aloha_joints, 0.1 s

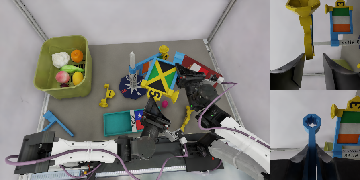R joints 32 50 31 20 33 90, 322 -180 307, 100 -1 -1, -1 1 -100, 14. L joints -91 85 49 36 -63 92, 168 -46 298, 88 -47 -1, 1 4 -100, 40. Camera -33 32 816, 45 -3 -89, -7 -100 -1
[-1.582, 1.481, 0.847, 0.627, -1.092, 1.610, 0.45, 0.564, 0.864, 0.534, 0.344, 0.577, 1.563, 0.16]

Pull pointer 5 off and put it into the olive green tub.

[-1.544, 1.510, 0.876, 0.692, -1.057, 1.643, 0.45, 0.564, 0.864, 0.534, 0.344, 0.577, 1.563, 0.00]
